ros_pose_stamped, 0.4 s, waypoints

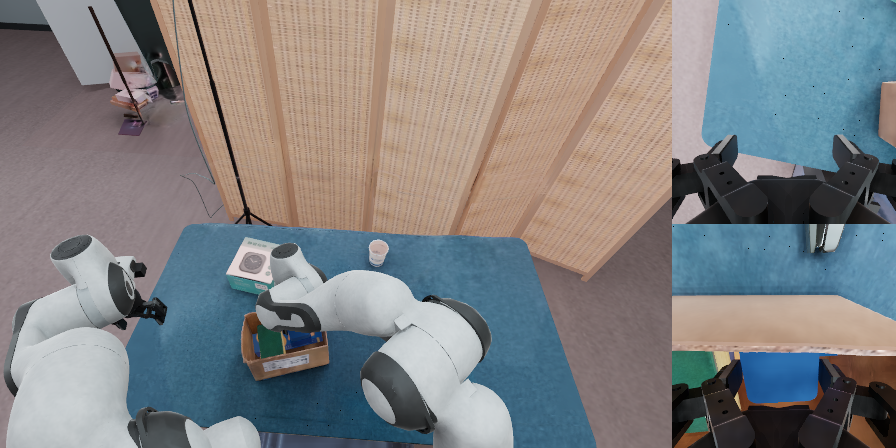R 395 128 111, -18 -7 -98, 30 -95 1, 67. L 300 507 277, 0 0 -100, 23 -97 0, 85. Camera -48 -10 1129, 65 4 -76, 8 -100 1
right_pose: {position: {x: 0.3947, y: 0.1278, z: 0.1111}, orientation: {x: 0.984, y: 0.150, z: -0.093, w: 0.020}}
right_gripper: {position: 0.0672}
left_pose: {position: {x: 0.2999, y: 0.5073, z: 0.2771}, orientation: {x: -0.993, y: -0.117, z: 0.001, w: 0.000}}
left_gripper: {position: 0.0847}

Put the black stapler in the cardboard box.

right_pose: {position: {x: 0.4092, y: 0.1202, z: 0.1927}, orientation: {x: 0.985, y: 0.151, z: -0.076, w: 0.014}}
right_gripper: {position: 0.0674}
left_pose: {position: {x: 0.2999, y: 0.5074, z: 0.2772}, orientation: {x: -0.993, y: -0.117, z: 0.002, w: 0.000}}
